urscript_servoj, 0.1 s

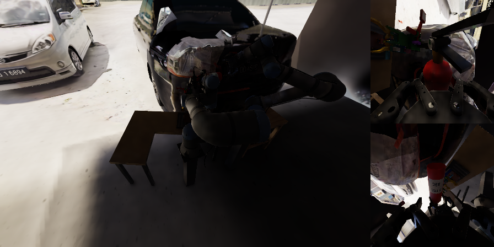R joints -37 -35 -128 -58 87 127, 295 -100 1021, 49 56 -66, -79 -4 -61, 87. L joints -103 -52 -148 -5 89 -95, 350 28 943, 88 -22 -43, 43 -2 90, 71. Camera -509 482 1448, 66 -24 -71, -35 -94 0
servoj([-0.6401, -0.6162, -2.2408, -1.0103, 1.5123, 2.2129]) # right
rq_move(1) # right
servoj([-1.7914, -0.9139, -2.5878, -0.0864, 1.5488, -1.6586]) # left
rq_move(49) # left

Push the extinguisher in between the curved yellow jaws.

servoj([-0.6388, -0.6162, -2.2408, -1.0103, 1.5114, 2.2137]) # right
servoj([-1.7826, -0.9147, -2.5792, -0.0953, 1.5408, -1.6756]) # left
rq_move(166) # left
